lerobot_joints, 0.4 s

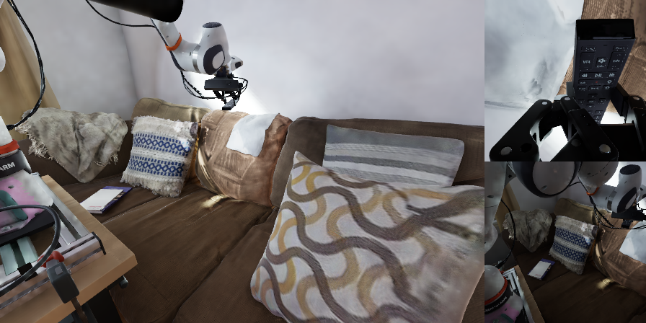R joints -38 42 40 -100 -21 163 -17, 786 0 463, 51 22 -83, -39 92 0, 45. Camera 26 -636 585, 73 55 -40, 60 -80 -1
{"j1.pos": -38.0, "j2.pos": 41.6, "j3.pos": 39.9, "j4.pos": -100.1, "j5.pos": -21.1, "j6.pos": 162.9, "j7.pos": -17.3, "grip.pos": 51}

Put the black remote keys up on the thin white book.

{"j1.pos": -39.2, "j2.pos": 38.4, "j3.pos": 40.6, "j4.pos": -104.0, "j5.pos": -20.0, "j6.pos": 164.5, "j7.pos": -17.4, "grip.pos": 5}
